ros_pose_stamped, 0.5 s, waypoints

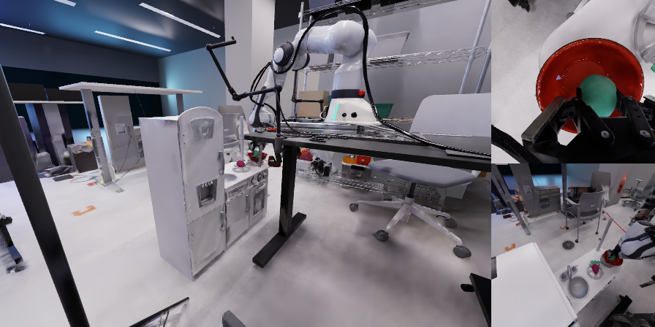R 605 -157 81, 7 1 -100, 52 85 4, 47. Camera -240 977 434, 62 -73 -29, -77 -64 0
pose: {position: {x: 0.6052, y: -0.1566, z: 0.0808}, orientation: {x: 0.270, y: 0.962, z: 0.013, w: 0.033}}
gripper: {position: 0.0473}

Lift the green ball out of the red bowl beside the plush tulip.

pose: {position: {x: 0.5956, y: -0.1559, z: 0.1439}, orientation: {x: 0.274, y: 0.961, z: 0.010, w: 0.025}}
gripper: {position: 0.0072}
